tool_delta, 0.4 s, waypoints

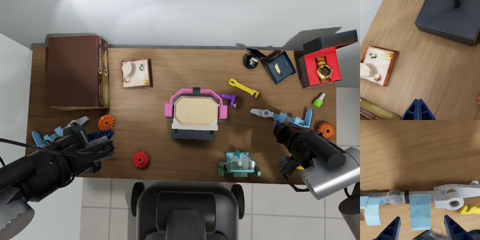R 296 783 40, -3 92 40, -97 -12 22, 43. L -206 637 5, 48 76 44, 38 27 -88, 0. Camera 858, -4 100 6, 100 4 0

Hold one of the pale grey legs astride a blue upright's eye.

R501498517500500500501 L500500500
